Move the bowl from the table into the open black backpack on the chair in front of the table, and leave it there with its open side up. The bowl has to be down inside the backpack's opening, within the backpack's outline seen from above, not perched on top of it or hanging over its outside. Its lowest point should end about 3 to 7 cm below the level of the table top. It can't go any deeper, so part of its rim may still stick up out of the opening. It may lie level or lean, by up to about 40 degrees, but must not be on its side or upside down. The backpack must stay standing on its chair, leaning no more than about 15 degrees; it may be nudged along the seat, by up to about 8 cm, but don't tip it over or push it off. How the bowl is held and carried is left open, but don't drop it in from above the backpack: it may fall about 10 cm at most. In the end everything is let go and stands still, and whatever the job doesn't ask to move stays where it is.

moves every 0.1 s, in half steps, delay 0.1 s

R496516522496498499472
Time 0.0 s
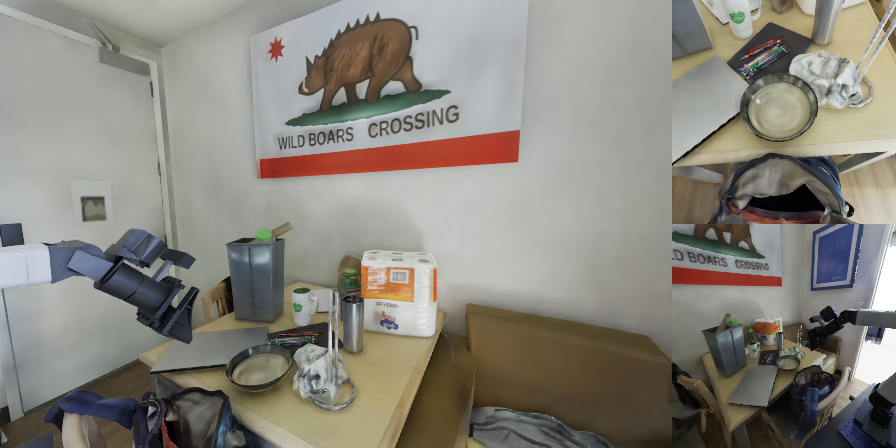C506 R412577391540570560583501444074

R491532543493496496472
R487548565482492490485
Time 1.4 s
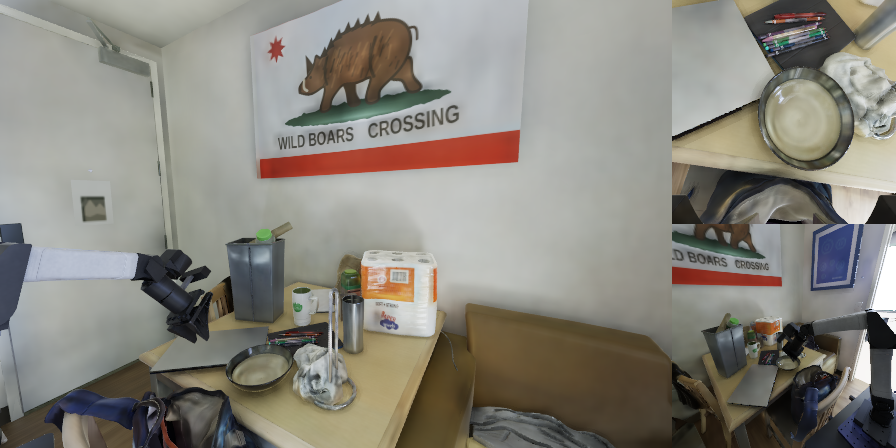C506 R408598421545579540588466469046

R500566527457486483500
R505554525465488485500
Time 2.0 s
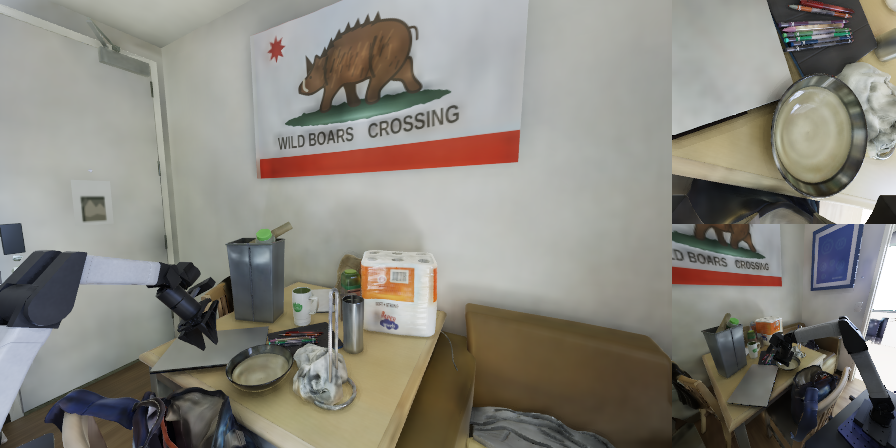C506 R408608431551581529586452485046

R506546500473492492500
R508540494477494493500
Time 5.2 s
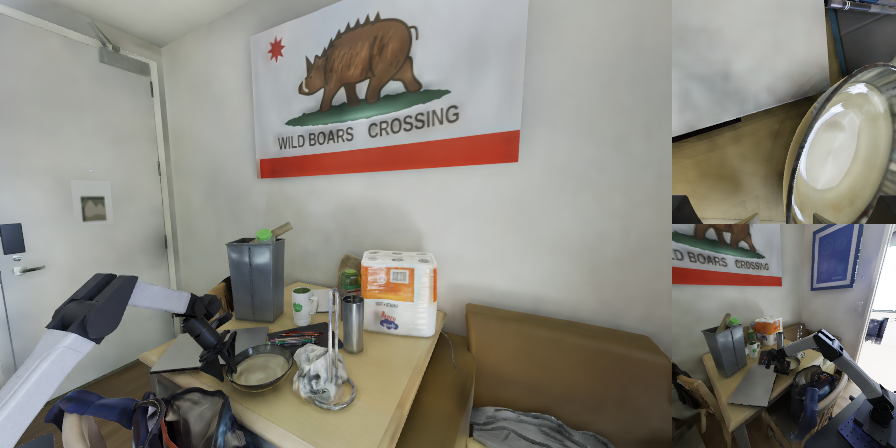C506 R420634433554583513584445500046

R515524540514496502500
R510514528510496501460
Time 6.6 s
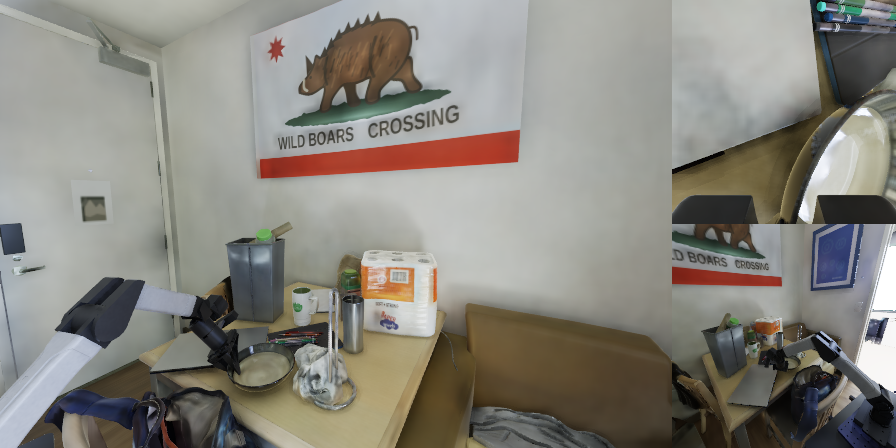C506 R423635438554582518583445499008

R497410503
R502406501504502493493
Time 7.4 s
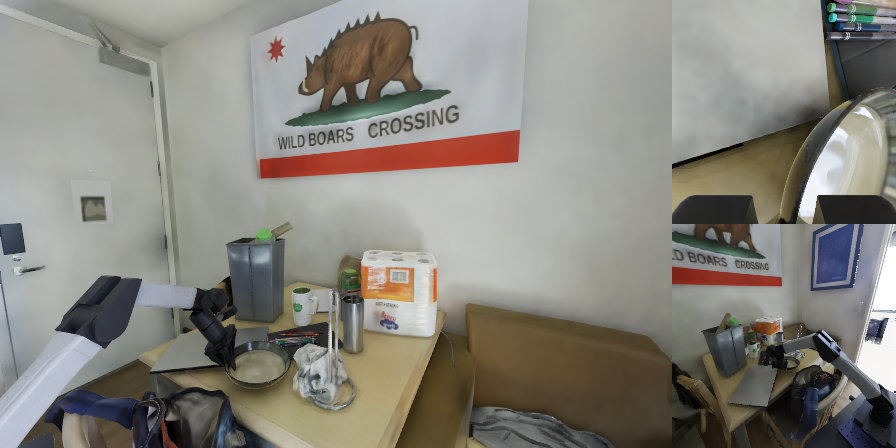C506 R420632438546587518588453501008

R521424500506504479493
R522426503508504480493
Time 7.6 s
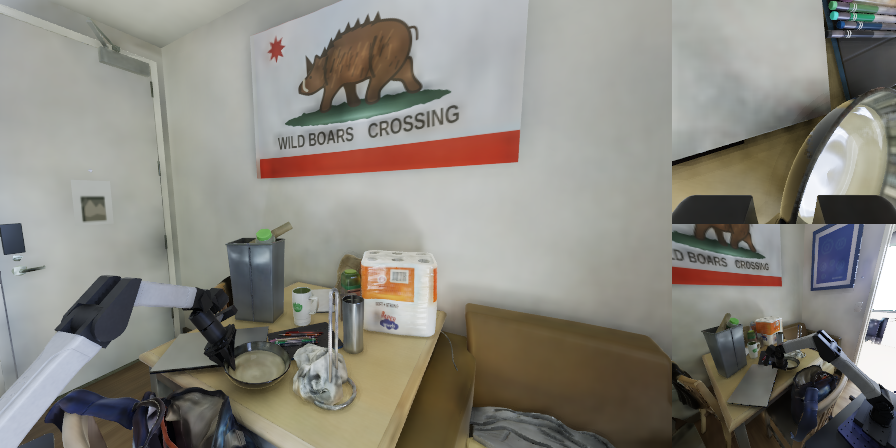C506 R419632438546587517589453502008

R525434506508506480493
R526452504506506481493
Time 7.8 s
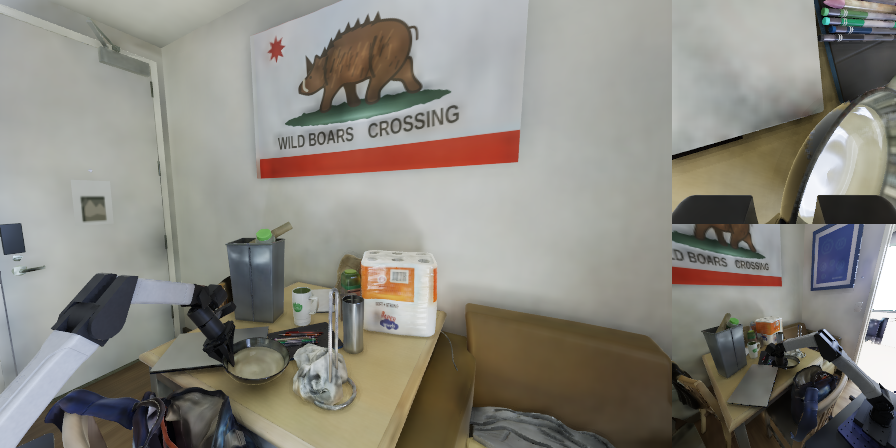C506 R419627438547586519588452501008

R523478501500504485493
R514500494497504491493
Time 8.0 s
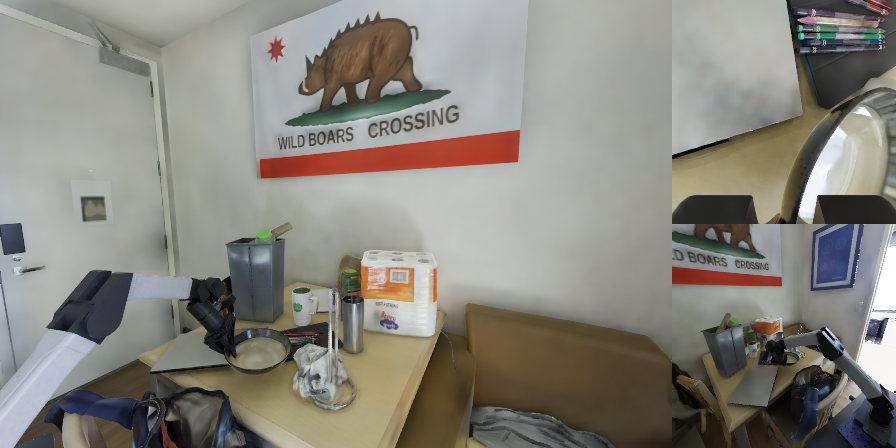C506 R421622439551584521586448498008

R508512494495502494493
R505514497
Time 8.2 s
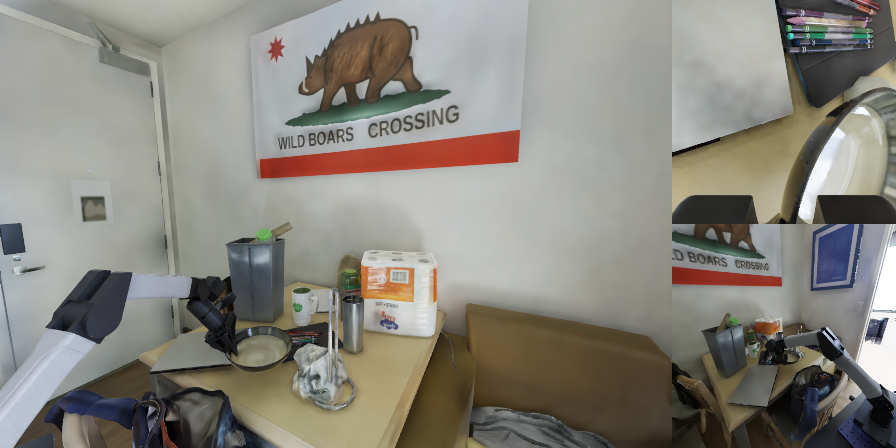C506 R422621439553582520584446497008

R502516499
R501516498
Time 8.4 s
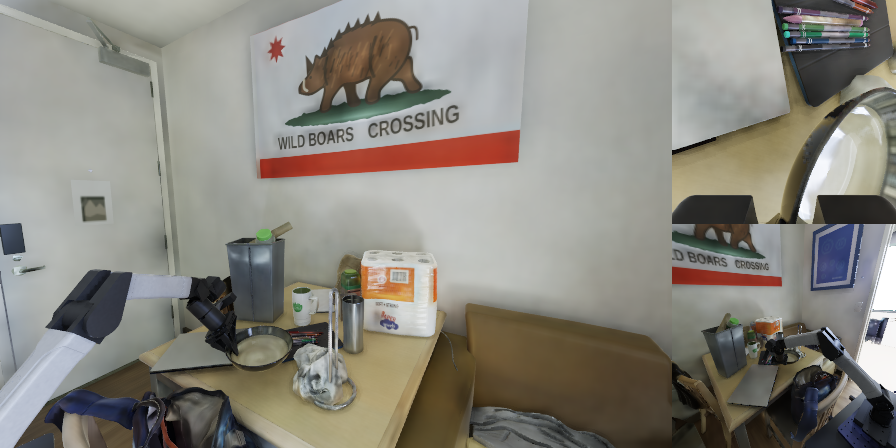C506 R422621439554582520584445497008

R500516500
R500516500
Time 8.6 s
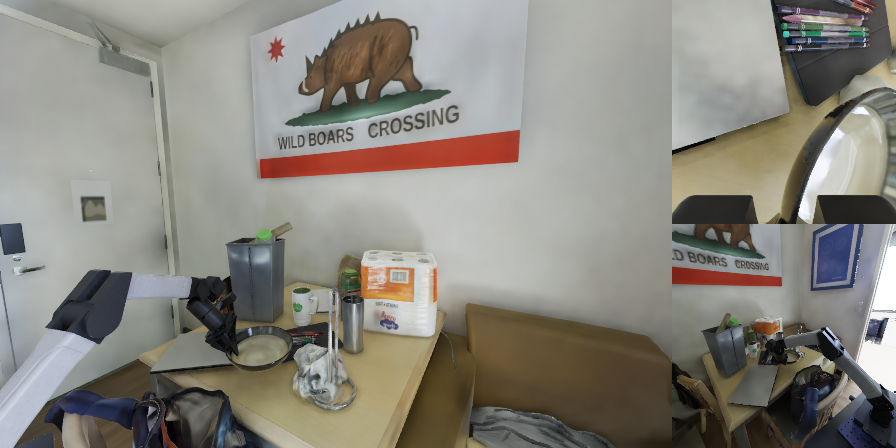C506 R422621439554582520584445497008

R500516500
R500516500
R498516499
R499516498
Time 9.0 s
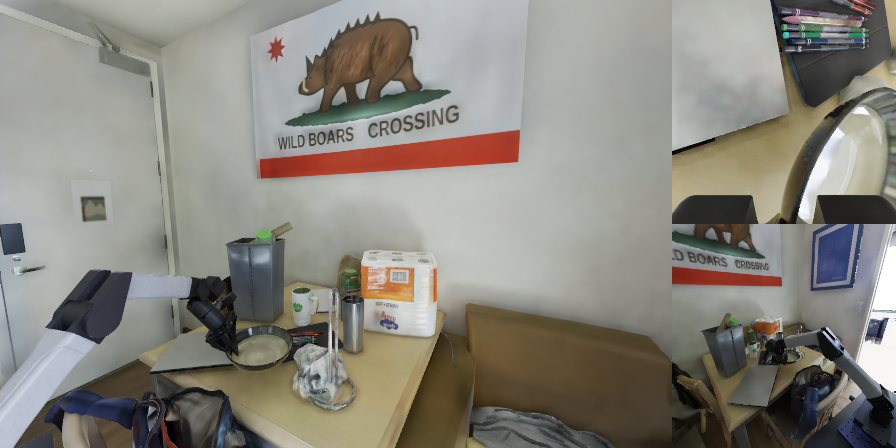C506 R422621439554582520583445497008

R499514498
R499510498
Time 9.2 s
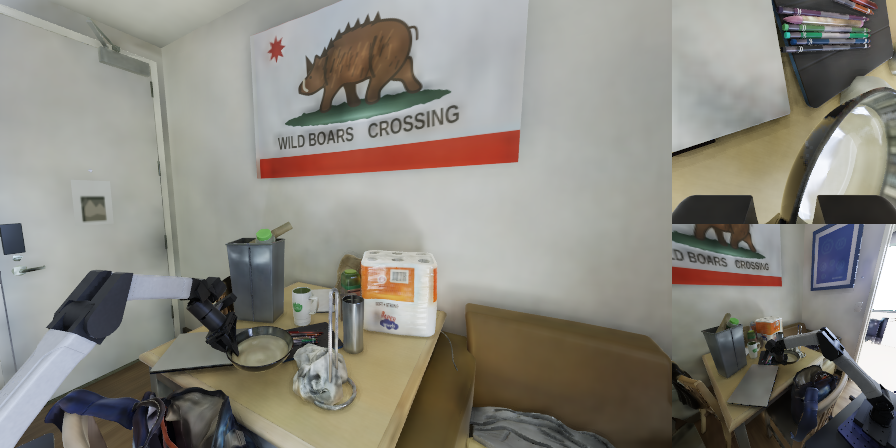C506 R422622439554582520584445497008

R499506498
hold
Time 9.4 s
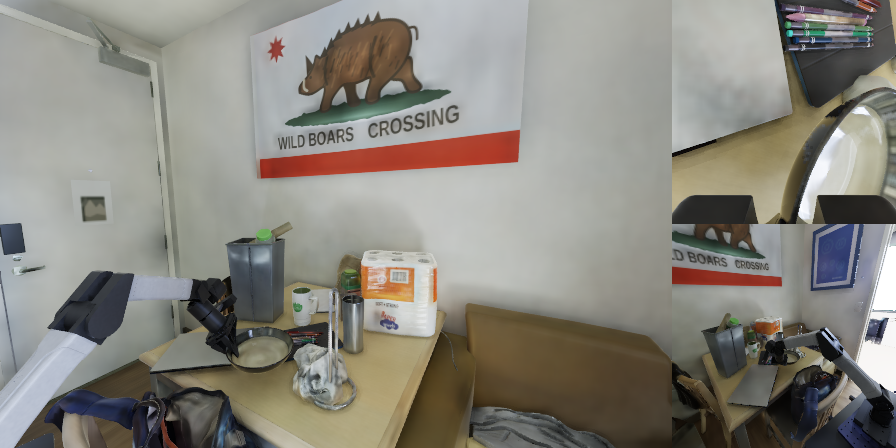C506 R422622439554582519584445498008

hold
hold
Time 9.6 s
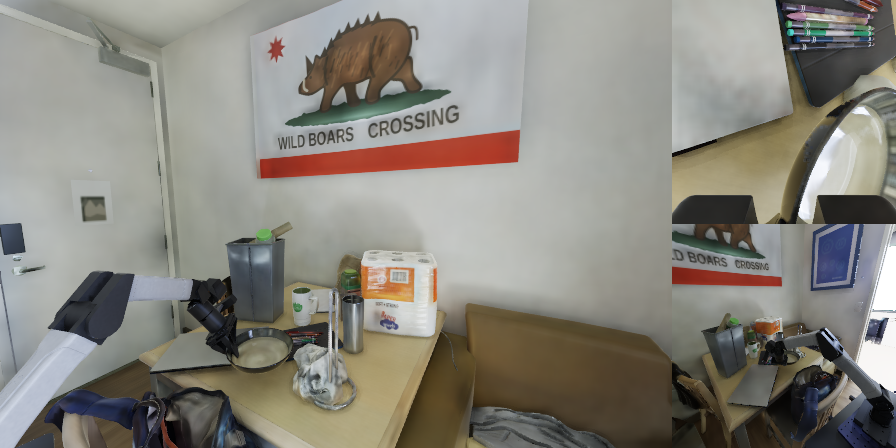C506 R422623439554582519584445498008

R489492476501506502493
R478482456505512504493
R469470443511526505493
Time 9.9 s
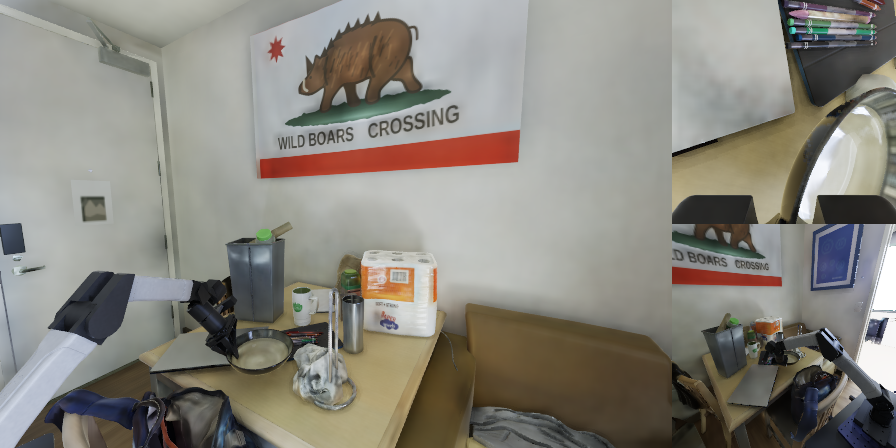C506 R422625437554582518584446498008

R465438450522538503493
R469414470534548500493
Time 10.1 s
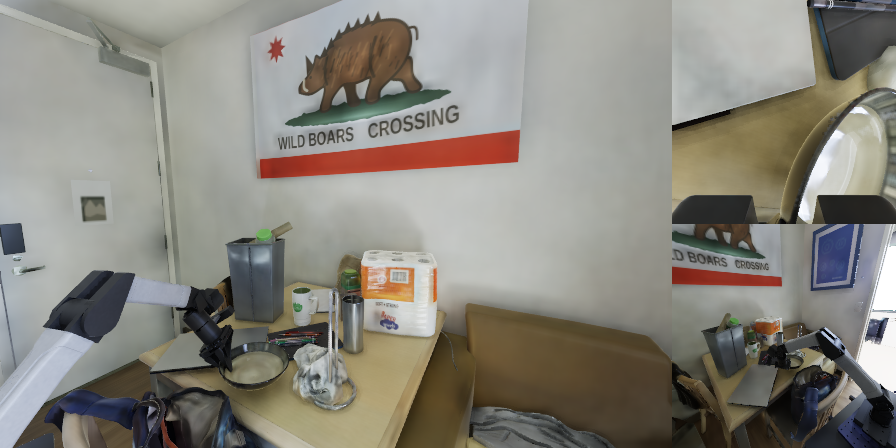C506 R419629431552585512585448496008

R473410471536552498493
R474424461534556500493
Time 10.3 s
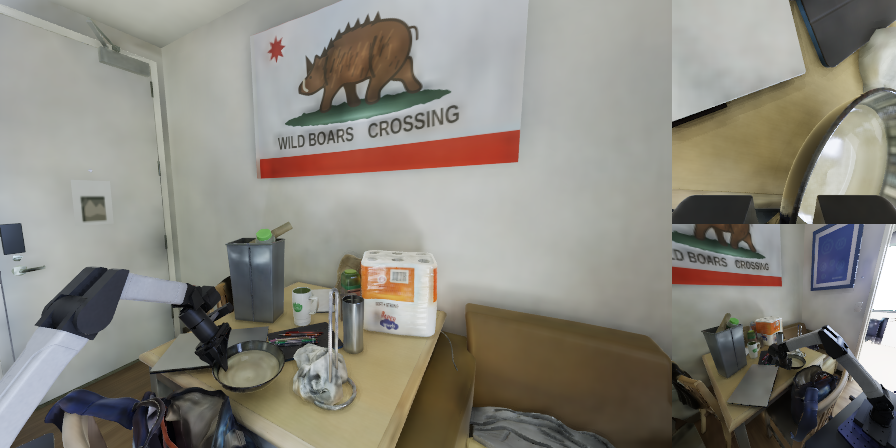C506 R417625429553584512584449483008

R474444446527558502493
R475462436522558504493
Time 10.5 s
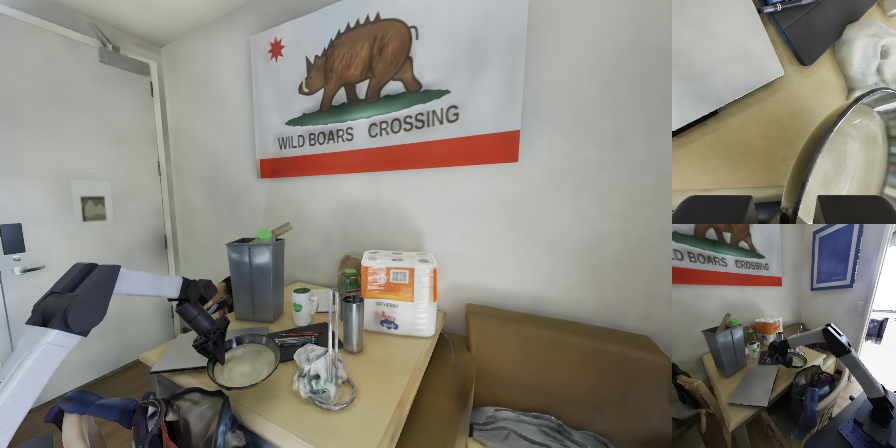C506 R415621428555583513581451469008

R475468432519558506493
R478472433521558506493
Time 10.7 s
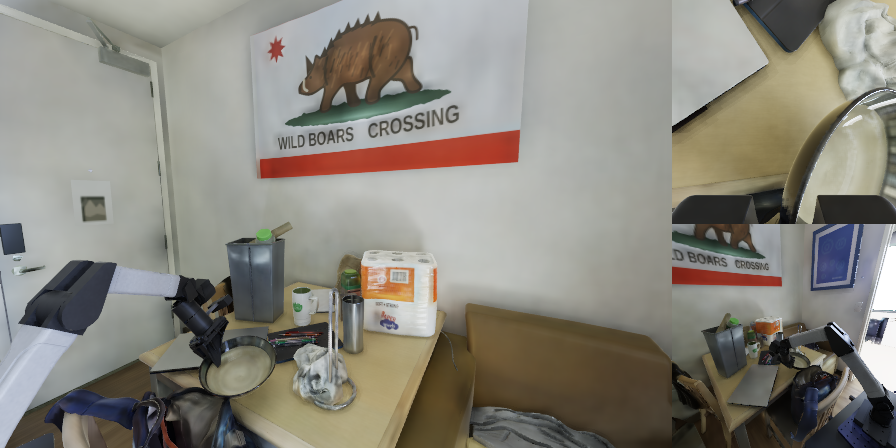C506 R414620425555583510577453456008

R482470434522558504493
R486474437524558503493
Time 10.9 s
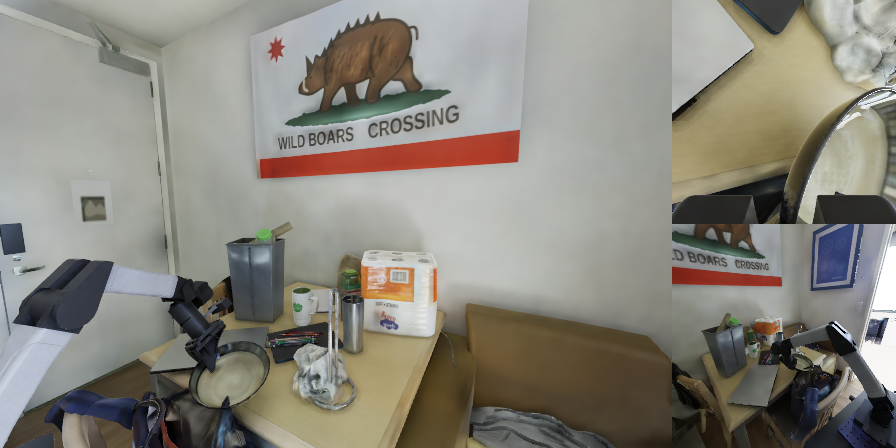C506 R412621421555583506572457445008

R490482436522558504493
R496494438522558504493
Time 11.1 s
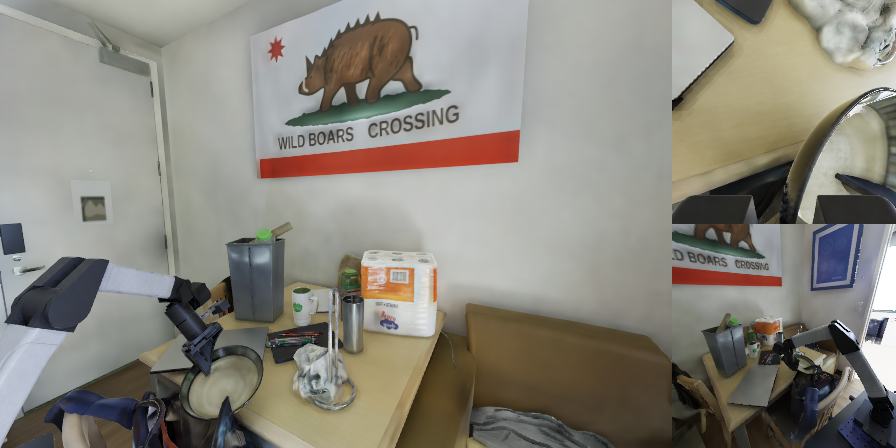C506 R410621417555584504564461434008

R496506443522558504493
R497524447522556504493
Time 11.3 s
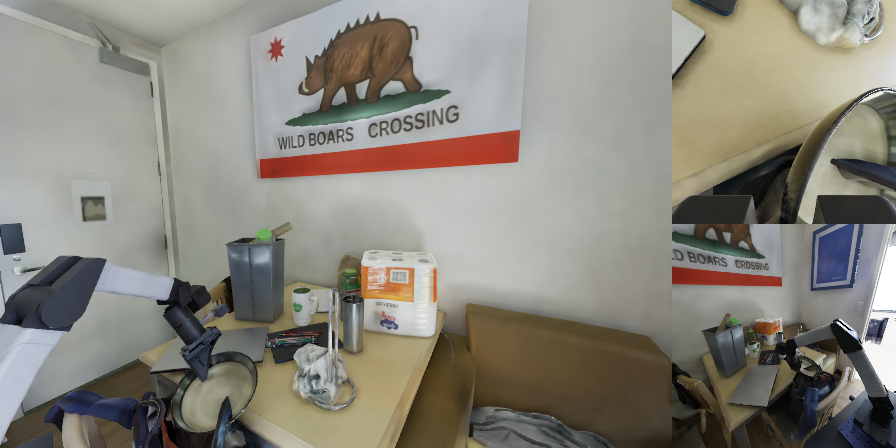C506 R410623413554584500555465425008

R497538455522554504493
R498524472518540503493
